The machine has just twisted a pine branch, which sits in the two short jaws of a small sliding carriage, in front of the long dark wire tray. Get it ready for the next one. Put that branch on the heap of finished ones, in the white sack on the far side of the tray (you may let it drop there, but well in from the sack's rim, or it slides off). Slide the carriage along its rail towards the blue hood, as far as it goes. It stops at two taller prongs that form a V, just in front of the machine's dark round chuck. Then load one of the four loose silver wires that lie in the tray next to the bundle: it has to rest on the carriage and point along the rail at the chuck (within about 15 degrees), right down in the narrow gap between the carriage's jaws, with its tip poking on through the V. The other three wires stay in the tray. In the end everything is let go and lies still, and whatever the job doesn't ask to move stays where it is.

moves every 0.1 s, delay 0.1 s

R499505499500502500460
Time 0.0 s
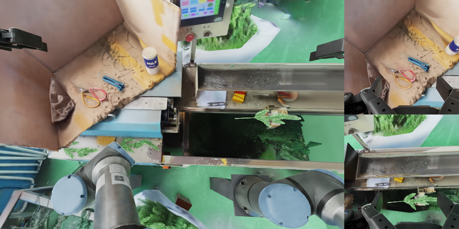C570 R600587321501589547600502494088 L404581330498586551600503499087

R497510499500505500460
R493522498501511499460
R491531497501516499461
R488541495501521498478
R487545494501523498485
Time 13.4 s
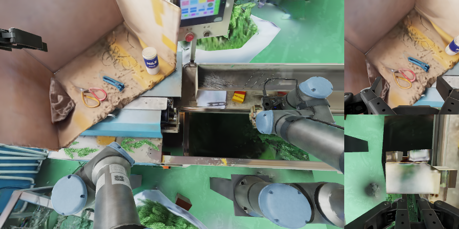C570 R611691313500600499505501600013 L404581330498586551600503499087

R429501503
R429501503
R429501503
R428501503
R429501503
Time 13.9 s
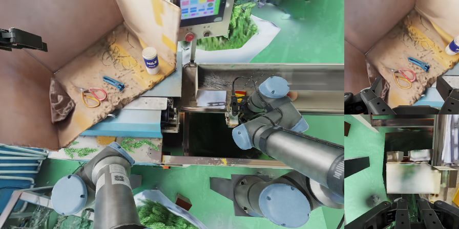C570 R578692315500600500505500600013 L404581330498586551600503499087

R428501504
R429501504
R428501504
R429501504
R431500503
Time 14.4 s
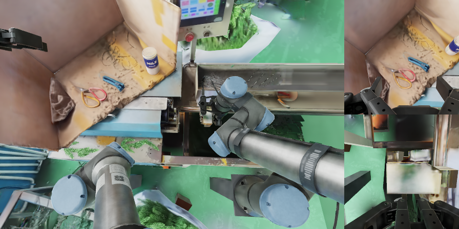C570 R546693316500600500505500600013 L404581330498586551600503499087

R435501503
R451500502
R465501502
R482500500
R487500500
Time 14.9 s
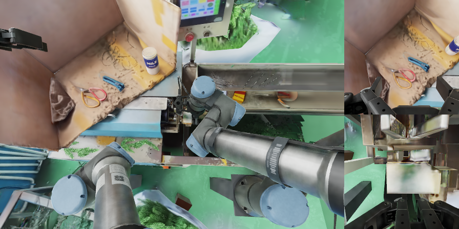C570 R523693317500600500505500600013 L404581330498586551600503499087

R495500500
R497500501
hold
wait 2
R504494500
R509488499
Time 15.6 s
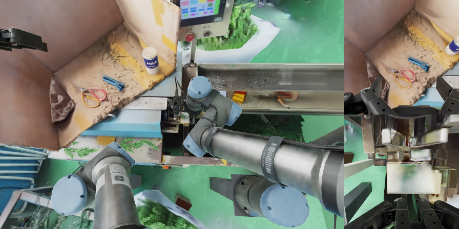C570 R521693317500600500505500600013 L404581330498586551600503499087

R518470501
R524456504
R533446512
R539446517
R552460526
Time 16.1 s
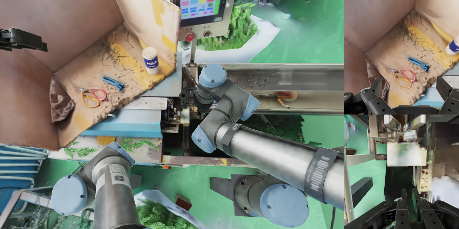C570 R531677320500600499505501600013 L404581330498586551600503499087

R560472532500499500500
R567487537499499499500
R568491538
R569496538498500499500
R569496538
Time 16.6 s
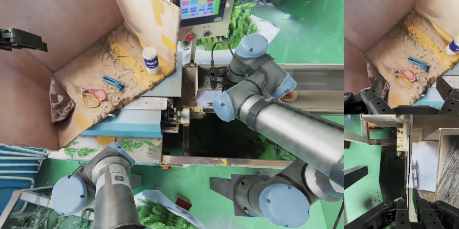C570 R562666337501600498504502600013 L404581330498586551600503499087

R569499539
R567502539499500499500
R558513536
R547521533
R530523523
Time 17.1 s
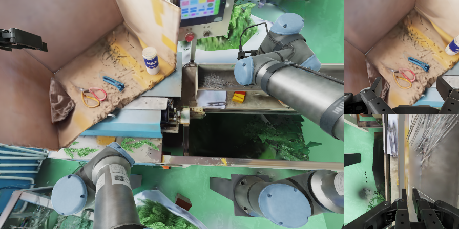C570 R588668352502600497504503600013 L404581330498586551600503499087

R520517516
R508509506
R504503503
hold
hold
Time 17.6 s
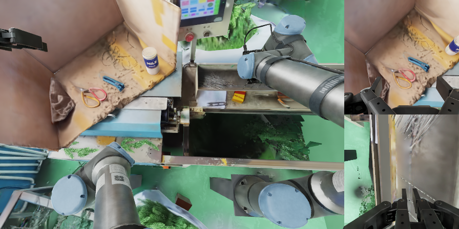C570 R595674358502600497504503600013 L404581330498586551600503499087

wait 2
R501501501500496500500
R502502503500491500500
R504504506499480501500
R506506509499472501500
R507508512499464501500
R508508513500461501500
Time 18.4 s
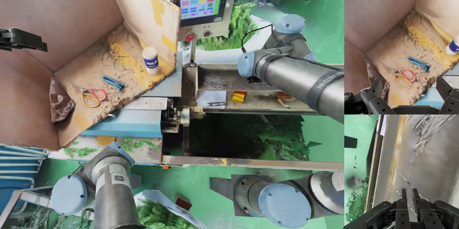C570 R597675360502600496477504597013 L404581330498586551600503499087

R508508514500459502500
R508509513499459502500
R506512511499467501500
R505514508499474501500
R503514504500487500500
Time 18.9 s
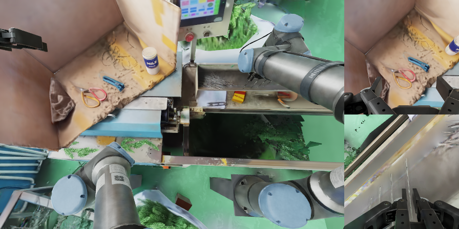C570 R600680366502600496426504567013 L404581330498586551600503499087

R501513502500494500500
R500509500
R500506499
R500503499
R499503499
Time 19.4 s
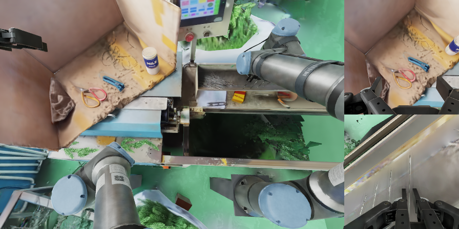C570 R601684367502600497421504561013 L404581330498586551600503499087

R499502499
hold
hold
hold
R500501500500500500487
R500501500500500500487
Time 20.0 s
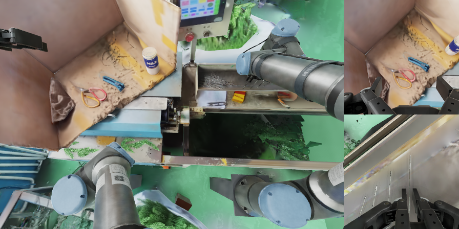C570 R600684367502600497421504561013 L404581330498586551600503499087

R500501500500500500487
R500498498
hold
R500498499
hold
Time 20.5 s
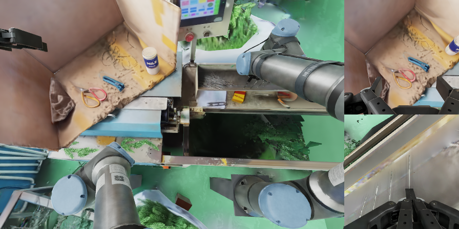C570 R601684366502600496421504561001 L404581330498586551600503499087

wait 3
R500493500
R500487500
R498476499500505500499
R496470498500510500499
R492469495501521500499
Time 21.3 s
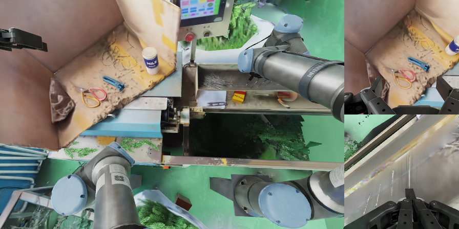C570 R600679366502600496423504563001 L404581330498586551600503499087

R489474493501528499499
R488481491501531499499
R489485491500528499499
R492490494500520499499
R494492496500513500499
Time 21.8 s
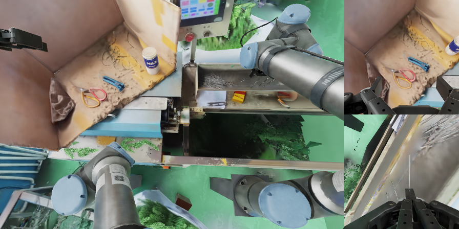C570 R596668362502600496458504591001 L404581330498586551600503499087

R497496498500505500499
R499498499
hold
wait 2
R495500496501502500499
R489501492501503500499
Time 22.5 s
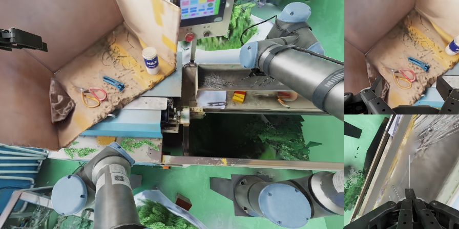C570 R595667362501600496462504592001 L404581330498586551600503499087

R474501482501506499499
R464502475500508499499
R450502466501511499499
R444502462501512500499
R439502458502513500499
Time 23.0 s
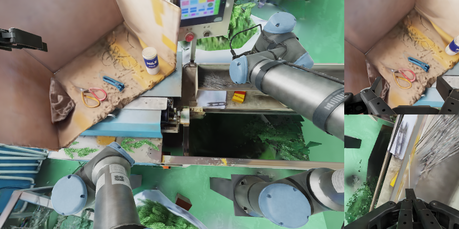C570 R580668352502600497473503596001 L404581330498586551600503499087

R439502458501513500499
R439503458501514499499
R439503458501513499499
R440503458501513499499
R440503459502513500499
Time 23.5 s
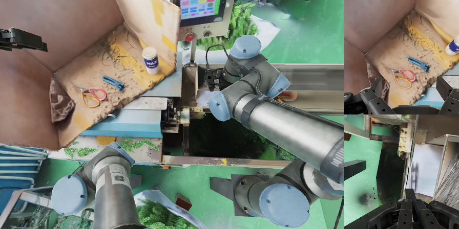C570 R552669332503600498494502600001 L404581330498586551600503499087

R438506461501513500499
R437508463501512500499
R439515473500508499499
R442521482501506499499
R455527493
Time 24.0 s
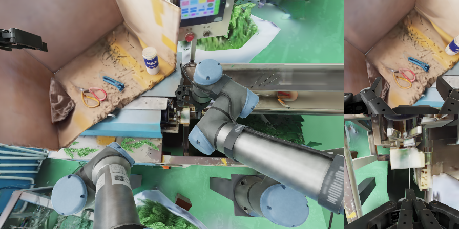C570 R521675316503600500512500599001 L404581330498586551600503499087

R465527497
R483527500
R491525500
R499518500
R500512500
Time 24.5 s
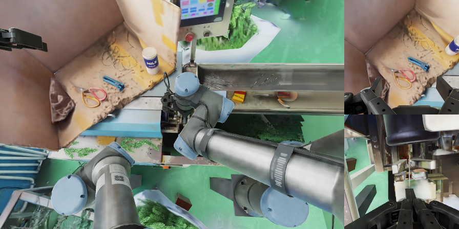C570 R512685316503600500513499599001 L404581330498586551600503499087

R500505500
R500503500
hold
hold
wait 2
R500500500500500500514
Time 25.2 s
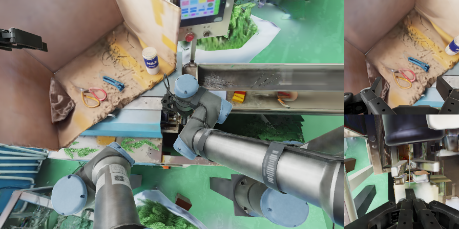C570 R512687316504600500513499599001 L404581330498586551600503499087

R500499500500500500511
R500499500500500500511
hold
R500493500
R500488500
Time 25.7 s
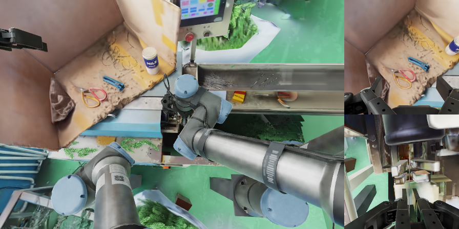C570 R512687315504600500513499599012 L404581330498586551600503499087

R502473500500500500533
R504463500500500500533
R509455500500500501533
R513457500500500501520
R512468500500500500507
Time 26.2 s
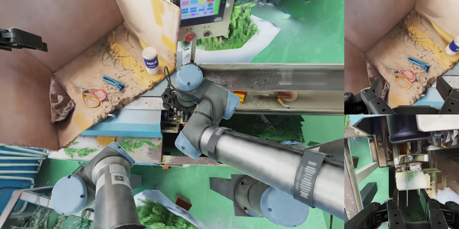C570 R515673315503600500513499599042 L404581330498586551600503499087

R508478500
R504491500
R502495501
hold
hold
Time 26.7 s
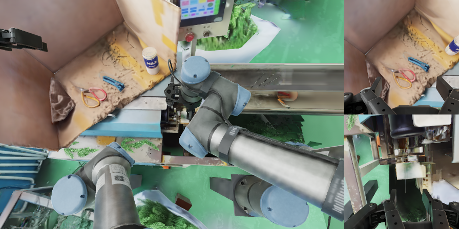C570 R517666315504600500513499599046 L404581330498586551600503499087

hold
hold
hold
hold
hold
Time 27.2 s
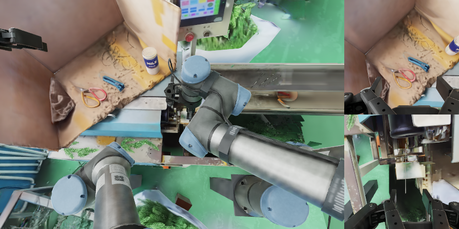C570 R517666315504600500513499599046 L404581330498586551600503499087

hold
hold
hold
hold
hold
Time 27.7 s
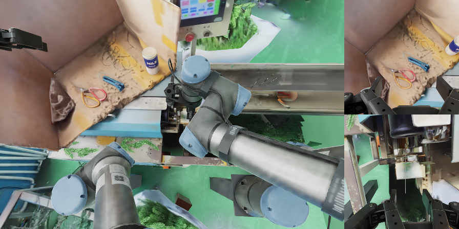C570 R517666315504600500513499599046 L404581330498586551600503499087

done
